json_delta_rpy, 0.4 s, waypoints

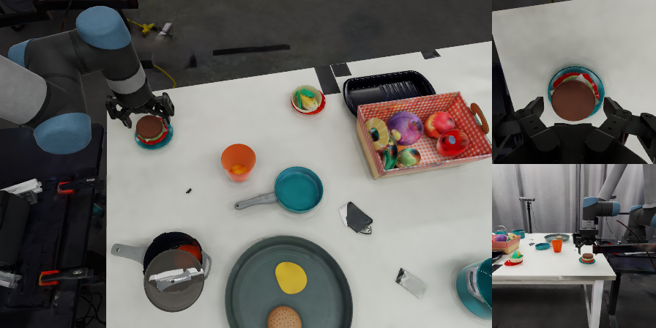R 341 246 52, -1 0 -100, 100 0 -1, 85. Camera 553 -218 708, 3 45 -89, 100 -7 0

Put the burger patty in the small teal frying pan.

{"arm": {"position": {"x": 0.0, "y": 0.0, "z": -3.3}, "rotation": {"roll": 0.0, "pitch": -0.1, "yaw": 0.1}, "grip": 0.53}}
